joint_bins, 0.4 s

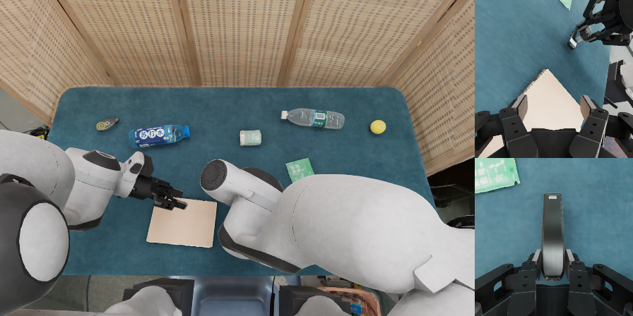R joints 18 9 18 -149 -33 139 105, 327 -54 69, 2 -37 -93, -100 -8 1, 27. L joints 0 10 16 -152 -57 116 63, 324 192 87, -12 -79 -61, -64 -41 65, 64. Camera 157 8 879, 37 2 -93, 6 -100 0

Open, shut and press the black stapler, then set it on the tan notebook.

128 130 128 129 125 129 129 0 122 133 110 120 85 133 200 193
